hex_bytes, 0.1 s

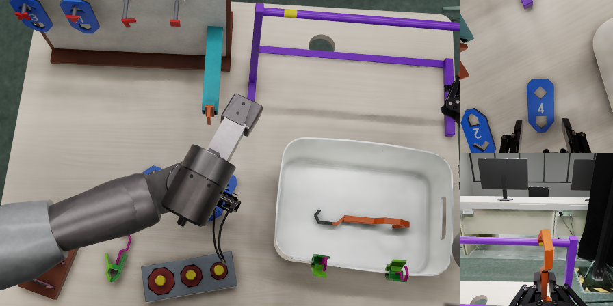R 351 752 348, 4 2 100, 100 -1 -4, 11. L -27 920 201, 8 98 16, 89 0 -46, 54. Camera 975, 0 96 28, 100 0 0

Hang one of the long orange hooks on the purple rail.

80080380A800800800FFF80F7E97FC81380980D38B
